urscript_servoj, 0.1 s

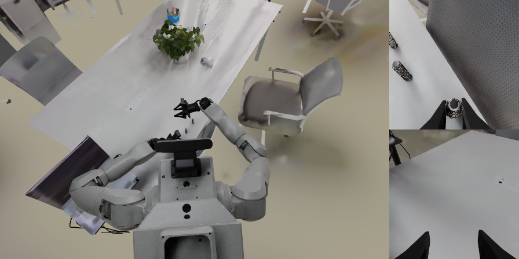R joints -42 -26 51 75 -29 -8 58, 642 68 224, -1 94 -33, 100 2 2, 47. L joints 28 52 -64 -108 41 22 13, 486 41 109, 35 -73 -58, -90 -43 0, 15. Camera -122 -24 1362, 48 -2 -88, -7 -100 -2
servoj([-0.7305, -0.4501, 0.8864, 1.3026, -0.5033, -0.1474, 1.0141]) # right
rq_move(123) # right
servoj([0.4954, 0.9162, -1.1125, -1.8897, 0.7127, 0.3843, 0.2291]) # left
rq_move(212) # left

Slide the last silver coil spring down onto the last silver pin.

rq_move(122) # right
servoj([0.4916, 0.9100, -1.1158, -1.8801, 0.7088, 0.3774, 0.2269]) # left
rq_move(232) # left
